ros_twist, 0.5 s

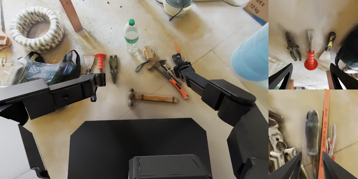R 516 -290 45, 56 -9 -82, 29 -91 30, 40. L 417 217 147, 35 2 -94, 0 100 2, 71. Camera 156 42 951, 24 -4 -97, -4 -100 3

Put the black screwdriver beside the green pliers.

right_twist: {linear: {x: 0.009, y: -0.007, z: -0.026}, angular: {x: 0.00, y: 0.00, z: 0.00}}
right_gripper: {position: 0.041}
left_twist: {linear: {x: 0.000, y: 0.000, z: 0.000}, angular: {x: 0.00, y: 0.00, z: 0.00}}
left_gripper: {position: 0.072}
